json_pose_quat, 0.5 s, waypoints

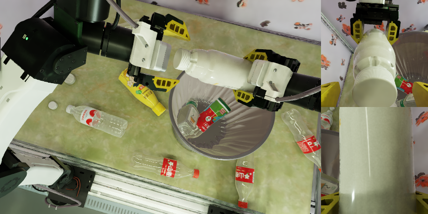R 352 -129 361, 30 79 -54, 89 -2 46, 57. L 323 13 413, 15 -93 -33, -92 0 -40, 76. Camera 135 0 773, 24 6 -97, 26 -97 1
{"right": {"position": [0.352, -0.129, 0.361], "rotation": [0.148, -0.550, -0.685, -0.455], "gripper": 0.057}, "left": {"position": [0.323, 0.013, 0.413], "rotation": [0.271, 0.489, -0.652, 0.511], "gripper": 0.076}}

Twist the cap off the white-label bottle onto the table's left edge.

{"right": {"rotation": [0.149, -0.551, -0.684, -0.454], "gripper": 0.039}, "left": {"position": [0.320, 0.014, 0.418], "rotation": [0.270, 0.489, -0.649, 0.517]}}
